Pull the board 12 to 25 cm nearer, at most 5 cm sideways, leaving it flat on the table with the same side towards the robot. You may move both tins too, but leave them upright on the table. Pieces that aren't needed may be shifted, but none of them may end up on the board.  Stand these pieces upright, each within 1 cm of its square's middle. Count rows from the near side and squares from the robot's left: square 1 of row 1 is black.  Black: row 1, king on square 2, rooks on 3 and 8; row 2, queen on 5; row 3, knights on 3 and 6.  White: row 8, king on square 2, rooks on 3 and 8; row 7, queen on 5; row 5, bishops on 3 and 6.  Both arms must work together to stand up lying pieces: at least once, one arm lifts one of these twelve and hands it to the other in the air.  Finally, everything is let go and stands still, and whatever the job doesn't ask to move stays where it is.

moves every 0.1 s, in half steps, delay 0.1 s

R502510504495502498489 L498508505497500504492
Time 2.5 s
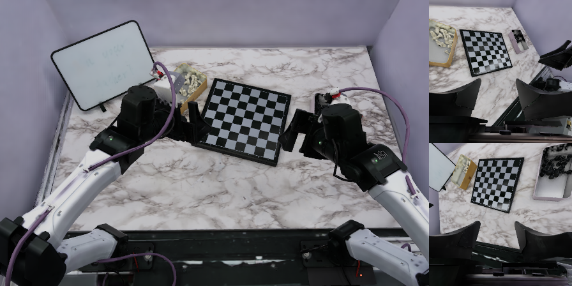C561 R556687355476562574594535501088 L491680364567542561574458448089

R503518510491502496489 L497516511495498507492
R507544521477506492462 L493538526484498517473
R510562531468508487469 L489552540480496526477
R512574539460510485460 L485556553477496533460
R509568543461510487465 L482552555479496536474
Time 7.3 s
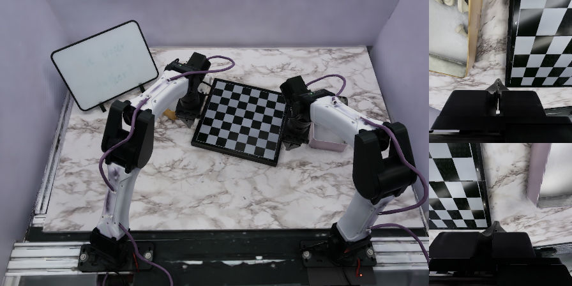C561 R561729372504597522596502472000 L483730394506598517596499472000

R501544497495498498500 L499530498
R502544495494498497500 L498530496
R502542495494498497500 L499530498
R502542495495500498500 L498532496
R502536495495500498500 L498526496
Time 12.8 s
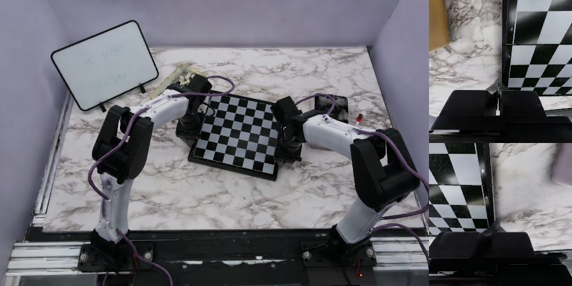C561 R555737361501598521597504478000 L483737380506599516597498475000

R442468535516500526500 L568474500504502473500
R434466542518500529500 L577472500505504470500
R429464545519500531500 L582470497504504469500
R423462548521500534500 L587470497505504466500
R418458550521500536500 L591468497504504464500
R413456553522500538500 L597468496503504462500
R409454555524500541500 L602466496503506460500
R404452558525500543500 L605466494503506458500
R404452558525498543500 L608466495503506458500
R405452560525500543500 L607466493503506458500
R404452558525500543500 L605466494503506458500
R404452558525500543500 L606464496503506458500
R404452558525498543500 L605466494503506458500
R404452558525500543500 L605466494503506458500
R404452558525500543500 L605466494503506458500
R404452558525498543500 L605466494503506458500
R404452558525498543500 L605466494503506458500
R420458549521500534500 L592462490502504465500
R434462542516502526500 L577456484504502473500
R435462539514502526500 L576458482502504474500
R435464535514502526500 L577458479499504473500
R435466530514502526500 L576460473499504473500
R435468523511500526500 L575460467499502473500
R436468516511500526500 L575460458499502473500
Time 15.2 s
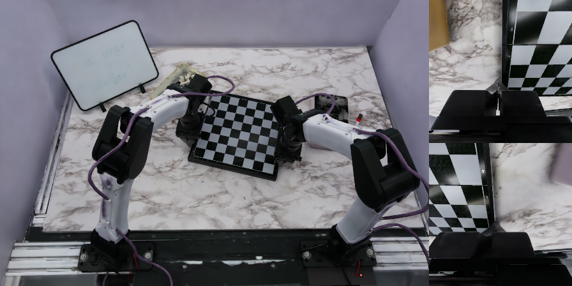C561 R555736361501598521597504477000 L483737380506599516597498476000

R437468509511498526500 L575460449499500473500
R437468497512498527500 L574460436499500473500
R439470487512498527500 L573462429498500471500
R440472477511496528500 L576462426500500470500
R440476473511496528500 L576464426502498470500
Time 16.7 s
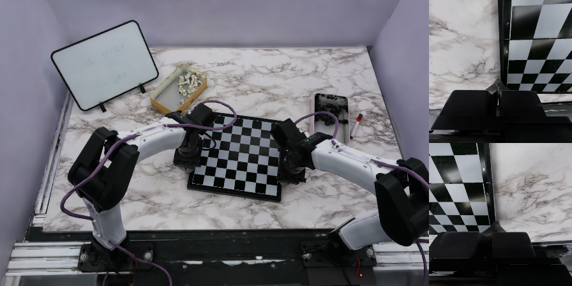C561 R555734343500597524599504485000 L482735354501599516598501483000

R449488482502500526500 L572472464503498467500
R451488485501500524500 L573472470503498467500
R450488488501500524500 L571474471503498467500
R450488488501500524500 L572474473503498467500
R451488490502500526500 L572474473503498467500
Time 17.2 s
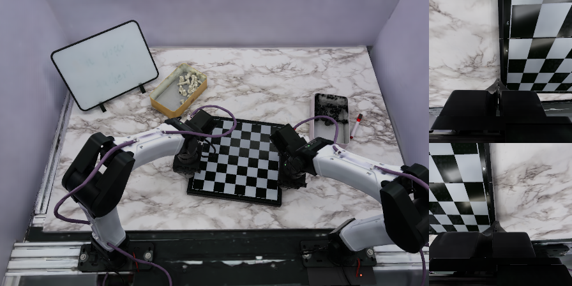C561 R555734340500597524599504486000 L482734350501599517599502484000

R455492492501502522500 L567476480504498469500
R461494496501502520500 L560478486505498470500
R462494500501502520500 L558478490506498472500
R462494500501502520500 L559478491506500472500
R462494500501502520500 L559478491506500472500
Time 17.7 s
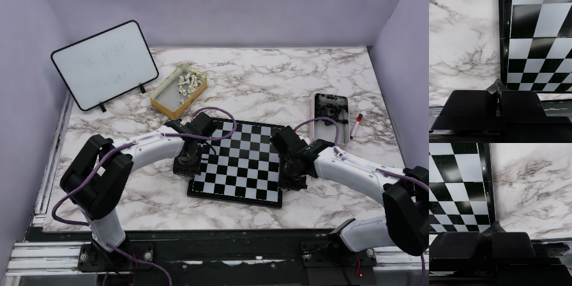C561 R555734339500597525599504486000 L482734349501598517599502485000

R462494500501502520500 L559478491506500472500
R462494500501502520500 L559478491506500472500
R462494500501502520500 L559478491506500472500
R462494500501502520500 L559478491505500470500
R462494500501502520500 L559478491505500470500
R462494500501502520500 L559478491505500470500
R462494500501502520500 L559478491503500471500
R462494500501502520500 L559478491503500471500
R469496496501502515500 L550480492505500475500
R477498494499502512500 L542482494505500479500
R497502486497500504500 L519486492504500486500
R518506479495500498500 L498488492503500494500
R524476476494500497500 L494458492503500494500
R528448476494500497500 L489426492503500494500
R531420481493500495514 L487398498503502494514
R532400492494500494506 L487380509503504494506
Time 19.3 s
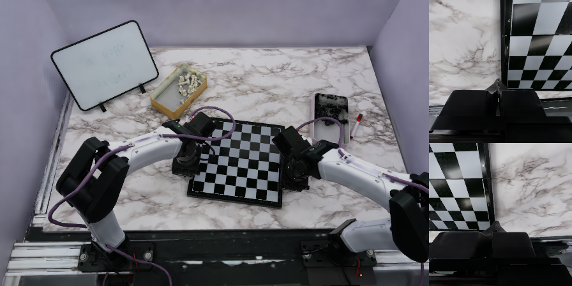C561 R556731338498597525599505486000 L482731348502598519599501485000

R545420512496498493528 L483400536508510494524
R561448524494498489520 L474430550509516495516
R571472532493498488519 L470456559507520496516
R568480543496496488529 L473466569509524495524
R561484551500492491528 L482470577511526494523
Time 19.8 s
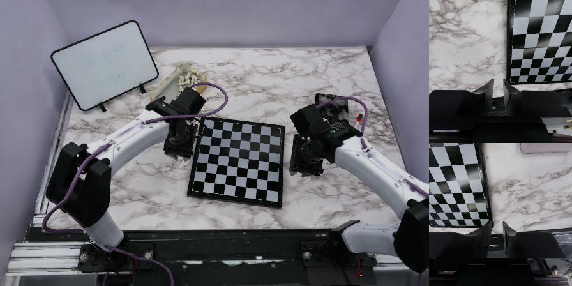C561 R564717346500595530598506482033 L478717359506597525598499481028

R559486559501492493519 L487478582512528493516
R540490545502490495500 L498480560512524493500
R535490554505490497514 L501480565513524491522
R537490557505490497514 L500478572515526490522
R547490572508494498510 L496476590518526488516
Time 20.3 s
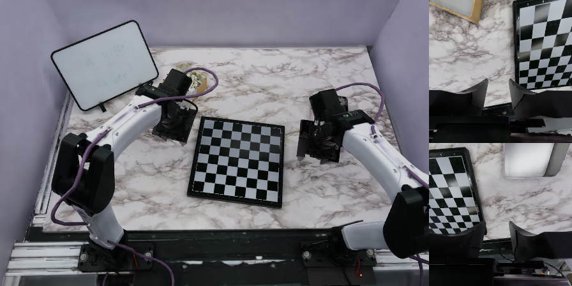C561 R574716356503595532599503483065 L473715372510595529596499470061

R538492559508496498500 L498480573515520490500
R535494561508494498500 L500480572515522490500
R536494564508492498500 L504478575517526489500
R547494579511494499500 L501478592518528488500
R538496563508496498500 L502480572517522489500
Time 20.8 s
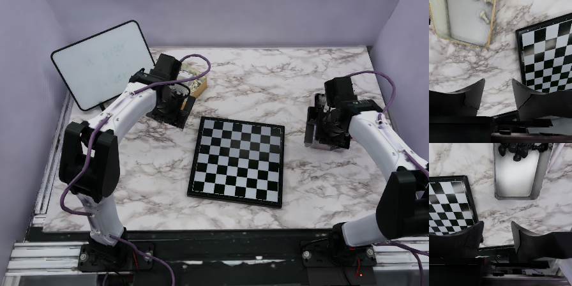C561 R582715368504593537599502483070 L470715387516593533592498461069

R536498563511496499500 L500480572518522491500
R536500567511494499500 L504480575518524488500
R543500577511496499500 L504478588520526487500
R539500565511496499500 L504480575518522488500
R521498543506496499500 L502484563515520490500
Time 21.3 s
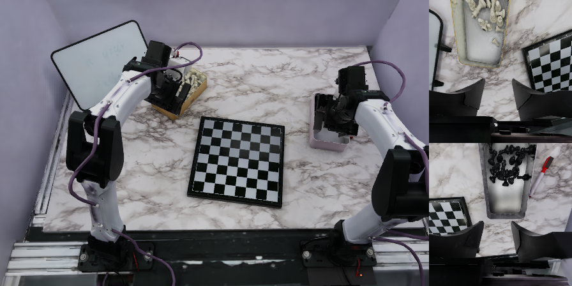C561 R590716380505591542599502483070 L466715401523590538587499451069

R507494521504494500500 L509482552513520491500
R500492513 L514478552515518490500
R500494509 L512480544513516491500
R502496508 L510482536510514490500
R502496508 L511480533510512490500
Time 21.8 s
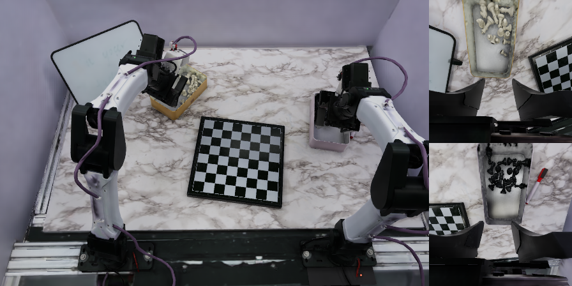C561 R592716383505590544599502485070 L464716411527587540583500445069

R503498505 L511478530510512490500
L512480527509510491500
L512478527509510491500
L512478527509510491500
L514480518507508492500
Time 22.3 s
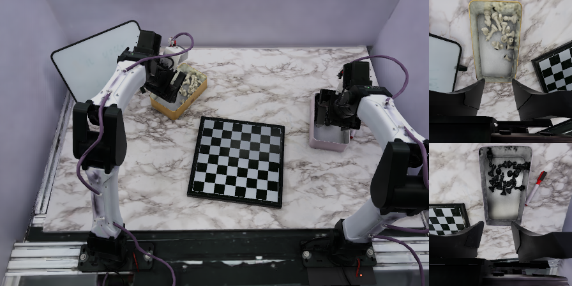C561 R592716384504590544599502486070 L463716415530586542581500442069

L515480510507508492500
L516480505505506493500
L516480505505506493500
L514480506505504493500
L516480505505504493500
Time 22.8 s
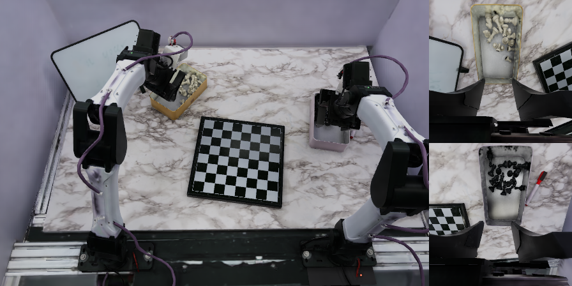C561 R592716384504590544599502486070 L463716416531585542581500441069

L514480506505504493500
L511482508506504494500
L508484507505502497500
L505488504
L501490502
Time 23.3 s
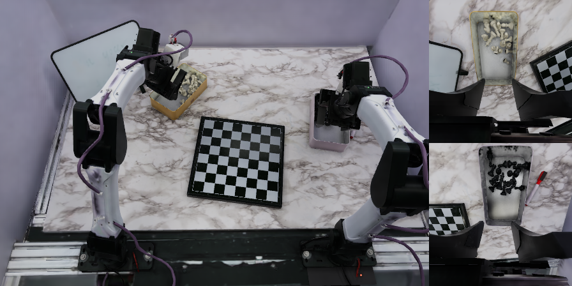C561 R592716384504590544599502486070 L465715417534584543580498440069

L500492500
L500494500
L500494500
L498494501
L497494499
L497494499
L500494500
L500494500
L498494501
L497494499
L497494499
L498494501
L497496499
L497498499
hold
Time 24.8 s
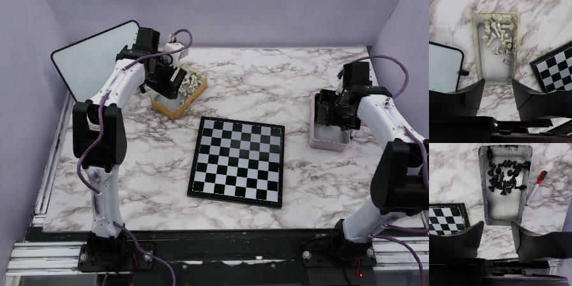C561 R592716384504590544599502486070 L465714417534584543580499440069

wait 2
L499504498
hold
R511512499499504498500 L496520505
R523526497498506496500 L490536510
R527542495498506496500 L488554511
R525558496497506495500 L489572508
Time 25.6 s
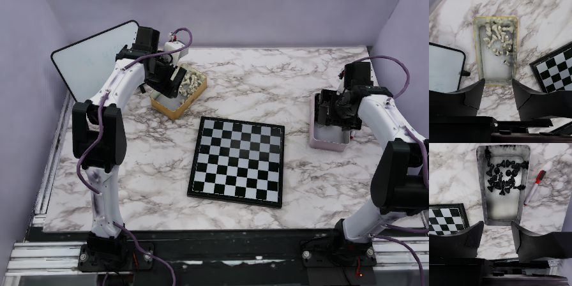C561 R594716384505590544599502484070 L465713418534582545580500439069

R515572494 L489592501492500502500
R507576496 L490604498490500503500
R503558494 L491598491490500503500
R502540487 L487596484488500502500
R501522486505500497500 L482582478488500502500
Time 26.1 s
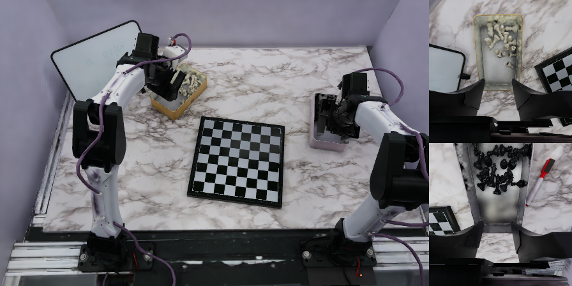C561 R595727382506591541598501482070 L464719419534581547580501439069

R500512482505500497500 L479566477490500503500
R499502480505500497500 L481554476490500503500
R499494480507498496500 L484544474492500502500
R496492475505496497500 L488530473492498502500
R492496464499494498500 L487524466492496502500
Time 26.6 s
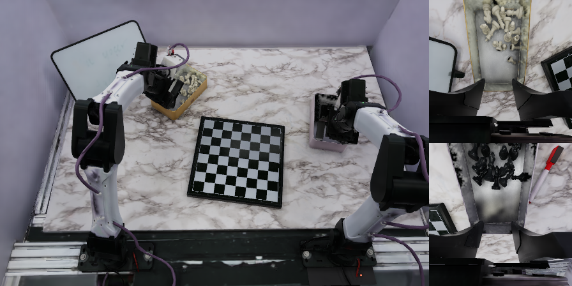C561 R595729379507591541598501482070 L462727415533584544580500440069

R489500445493490499500 L486516460492496502500
R484504427487486500500 L485512454493494504500
R478508407480484501500 L483516443489492506500
R474510396476482501500 L482520437487490505500
R472514392474480502500 L483524430485488506500
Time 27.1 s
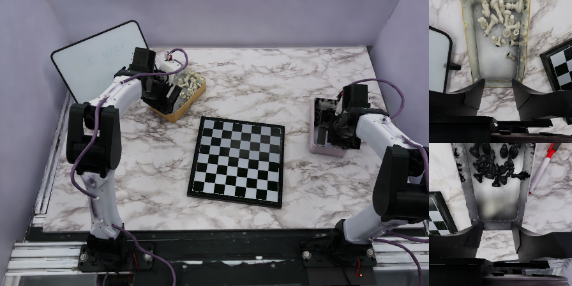C561 R594728371506592538599500486070 L459726409531584544581501441069

R469514390472480503500 L484526423483488507500
R470514401474480502500 L483528416481486508500
R473514410477482503500 L482528415480486506500
R480514433483486502500 L485528408479486507500
R484514449486490503500 L487530403477486508500
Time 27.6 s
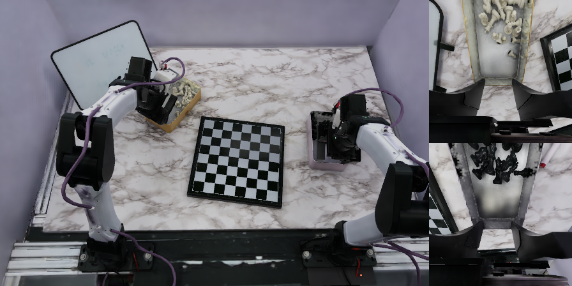C561 R591728358502596529600499494070 L456725398525587542584502446069

R487512462489492501500 L488532397475486509500
R488512468492494502500 L486534392472486508500
R489512470492494502500 L484534389472484508500
R489510470492494502500 L483536387471484509500
R490508473494494501500 L483536387471484509500
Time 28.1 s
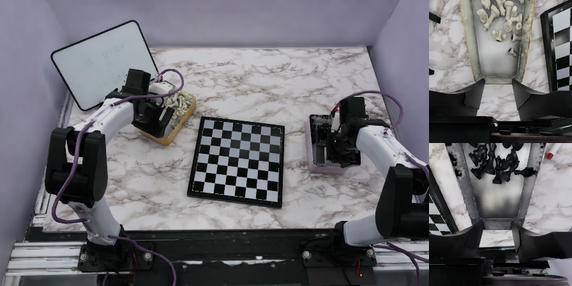C561 R591729356502596526600499496070 L454725383520590539588502452069

R493504483 L483536387471486509500
R496502493 L482536385471486509500
L482536385469486510500
L487534407472488508500
L486534414472488508500
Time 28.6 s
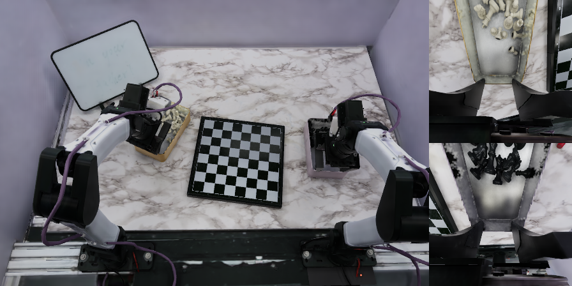C561 R590729354501597525600499498070 L452725370515593535591501458069

L487534421474488507500
L487534421474490507500
L488532422474492507500
L489532429474492507500
L489532433476494506500
